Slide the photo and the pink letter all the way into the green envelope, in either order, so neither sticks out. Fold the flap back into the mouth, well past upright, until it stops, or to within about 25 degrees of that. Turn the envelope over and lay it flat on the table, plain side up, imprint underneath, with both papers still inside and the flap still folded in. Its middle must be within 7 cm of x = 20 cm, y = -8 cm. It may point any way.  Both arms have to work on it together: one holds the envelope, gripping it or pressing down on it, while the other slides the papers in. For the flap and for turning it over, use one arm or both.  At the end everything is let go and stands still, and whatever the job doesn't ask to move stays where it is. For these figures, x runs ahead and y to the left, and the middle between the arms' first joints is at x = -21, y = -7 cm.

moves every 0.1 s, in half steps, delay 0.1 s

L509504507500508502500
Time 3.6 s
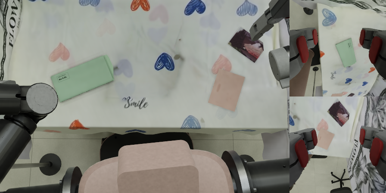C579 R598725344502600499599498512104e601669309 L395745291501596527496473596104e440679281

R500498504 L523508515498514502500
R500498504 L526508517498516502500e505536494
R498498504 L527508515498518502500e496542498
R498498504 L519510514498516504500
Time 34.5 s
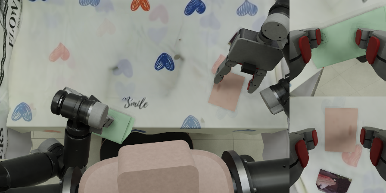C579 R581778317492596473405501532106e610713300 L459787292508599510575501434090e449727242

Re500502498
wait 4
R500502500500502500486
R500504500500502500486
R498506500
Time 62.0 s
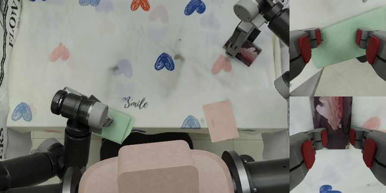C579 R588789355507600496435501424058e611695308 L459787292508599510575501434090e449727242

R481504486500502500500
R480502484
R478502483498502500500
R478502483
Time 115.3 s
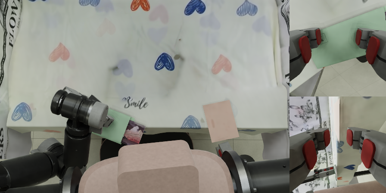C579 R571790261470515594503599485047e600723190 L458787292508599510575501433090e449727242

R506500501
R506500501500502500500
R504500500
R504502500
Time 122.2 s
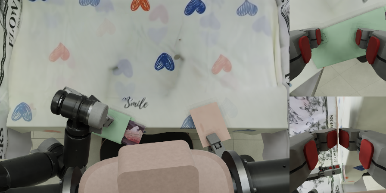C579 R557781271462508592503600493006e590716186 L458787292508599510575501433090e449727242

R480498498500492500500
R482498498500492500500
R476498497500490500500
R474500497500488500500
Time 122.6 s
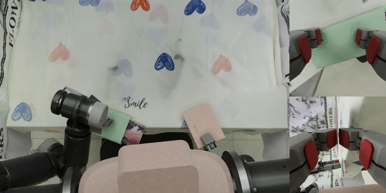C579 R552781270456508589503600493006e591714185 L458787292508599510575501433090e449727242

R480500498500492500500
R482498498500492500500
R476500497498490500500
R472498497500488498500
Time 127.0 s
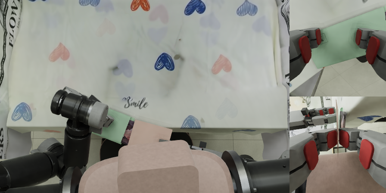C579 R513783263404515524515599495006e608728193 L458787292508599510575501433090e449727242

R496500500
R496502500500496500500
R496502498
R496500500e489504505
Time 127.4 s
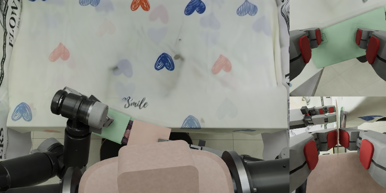C579 R512783263404515522515599496006e608729194 L458787292508599510575501433090e449727242

Re490504503
hold
hold
hold
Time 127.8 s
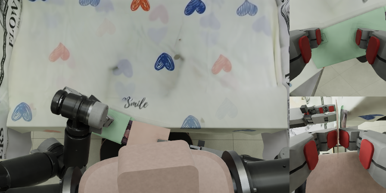C579 R512783263404515522515599496006e607730195 L458787292508599510575501433090e449727242

R497508506502500504500
R494518513503502508500
R495516511501502506500
R497518506
R496522502
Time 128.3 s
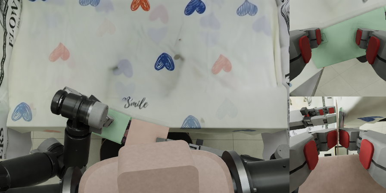C579 R511786265403511523510599496006e607733199 L458787292508599510575501433090e449727242

R496516502
R498510502
R496504502
R494502503502500502500
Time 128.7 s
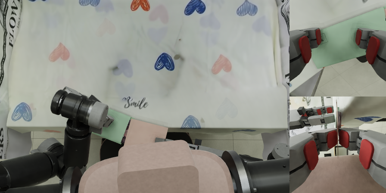C579 R510789265403511522510599496006e607734201 L458787292508599510575501433090e449727242

R494500503
R494500501500500502500
R494500501
R496500504
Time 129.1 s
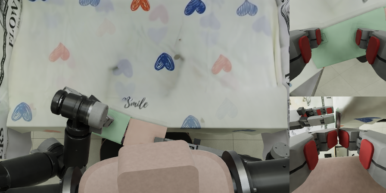C579 R509789265403510523509600497006e607735202 L458787292508599510575501433090e449727242

R497500508
R497502510502500502500
R495502508
R496500504
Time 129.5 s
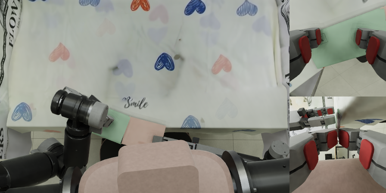C579 R508789267403508523508600497006e606736204 L458787292508599510575501433090e449727242

R494500501
R492502501500502502500
R490502499500506504500
R486500496500508502500
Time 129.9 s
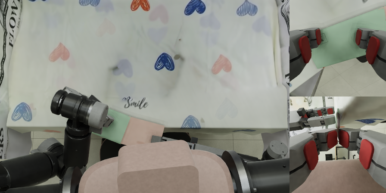C579 R506789267403507524506600498006e605736204 L458787292508599510575501433090e449727242

R484500496502508502500
R482502496502508504500
R480504498501506506500
R478504500501506506500
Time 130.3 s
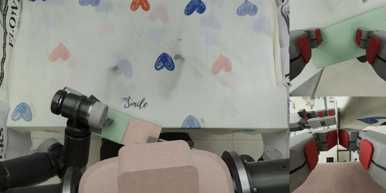C579 R502790266405504530504600498006e601736203 L458787292508599510575501433090e449727242

R479502506502506504500
R479500506
R481500504
R483500504502500502500e505506509
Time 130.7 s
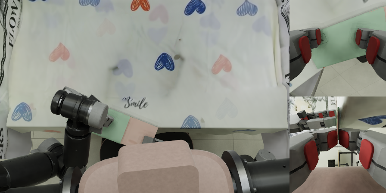C579 R498791267406502533502600498006e599737205 L458787292507599510575501434090e449727242

R485500506e509508513
R487502505
R490500503500500502500
R490500503
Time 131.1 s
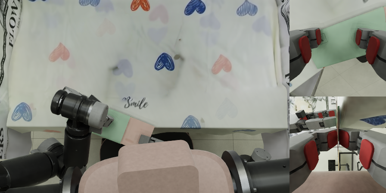C579 R496791268406501533500600499006e599738207 L458787292507599510575501434090e449727242

R491500505
R491500505
R492500503
R492500503502500502500e509506509
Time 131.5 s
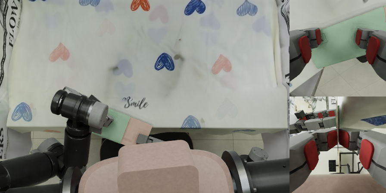C579 R494791269406500533500600499006e599738208 L458787292507599510575501434090e449727242

R494500501e511506509
R496500500
R496500502
R496500502
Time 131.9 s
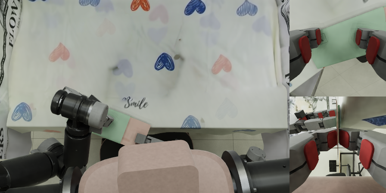C579 R493791269406499533499600499006e599739209 L458787292507599510575501434090e449727242

R496500502
R494500501
R494500501
R496500502
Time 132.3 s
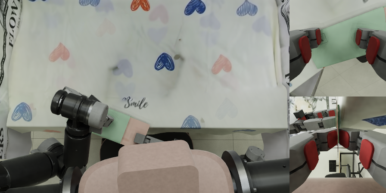C579 R492791269406499533499600499006e599739210 L458787292507599510575501434090e449727242

R496498504e509504505
R496500502e511504505
R496500500
R496500502
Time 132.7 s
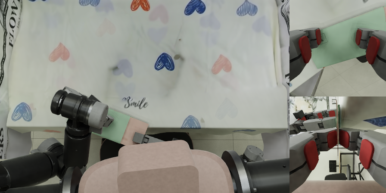C579 R490791270406499533499600499006e600740210 L458787292507599510575501434090e449727242

R496500502
R496500502
hold
hold
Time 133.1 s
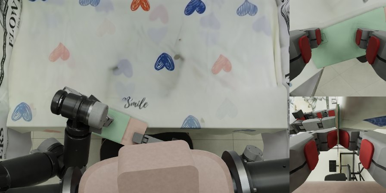C579 R490791270406499533499600499006e600740211 L458787292507599510575501434090e449727242

hold
hold
hold
L500502500
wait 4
R500500500500500500540
R500500500500500500540
R500500500500500502512
hold
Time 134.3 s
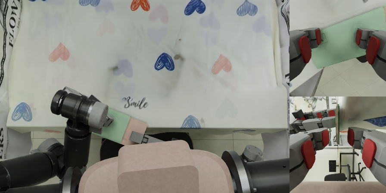C579 R490792270405499533499600499044e600740211 L458787292507599510575501434090e449727242

hold
hold
hold
hold
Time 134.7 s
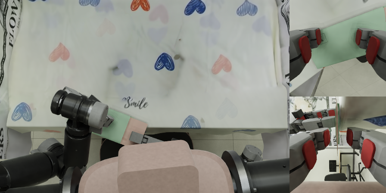C579 R490792270405499533498600499046e600740211 L458787292507599510575501434090e449727242

hold
hold
R513500495
R523500492
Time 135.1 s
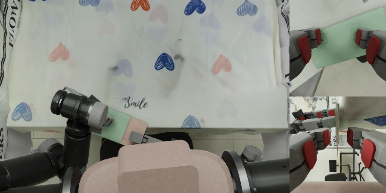C579 R490791270406498533498600499045e600740211 L458787292507599510575501434090e449727242

R527502491
R519500494
R517500494
R523500490
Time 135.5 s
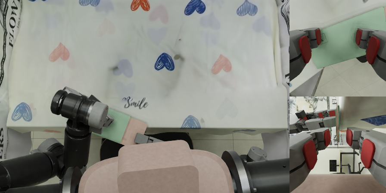C579 R495791268406498533498600499044e603740210 L458787292507599510575501434090e449727242

R527502491
R517502494
R517502494
R523500490
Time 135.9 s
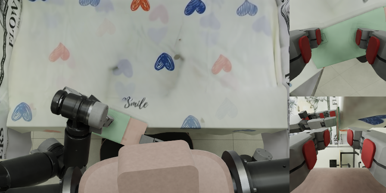C579 R500791266406498533498600499047e605739209 L458787292507599510575501434090e449727242

R527502491
R519502494
R503512494
R495522493
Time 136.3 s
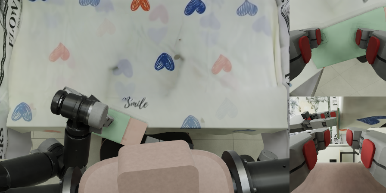C579 R503793264405499533498600499044e607739210 L458787292507599510575501434090e449727242

R496518496
R496518496
R495522493500498498500
R496516498
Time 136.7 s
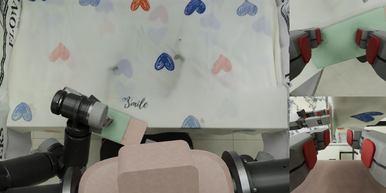C579 R502797263405499532499600499047e606741214 L458787292507599510575501434090e449727242

R488506503
R477502508
R483500506
R483498506
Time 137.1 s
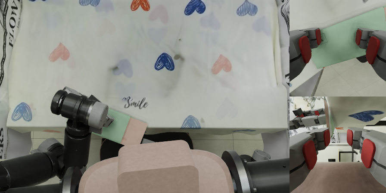C579 R499798264405499532499600499045e605742216 L458787292507599510575501434090e449727242

R477500508
R483500506
R485498508
R479500508
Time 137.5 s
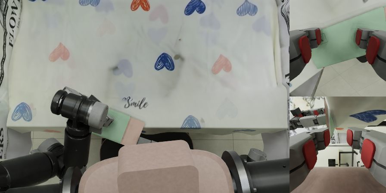C579 R495798265405499532499600500045e603742217 L458787292507599510575501434090e449727242

R483500506
R485498504
R483500506
R483500506
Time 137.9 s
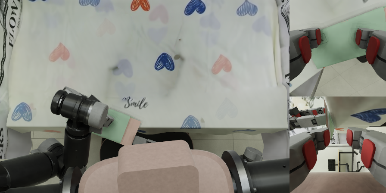C579 R492798267405499532499600500045e601743217 L458787292507599510575501434090e449727242

R489498505
R492498503
R490500503
R487500505
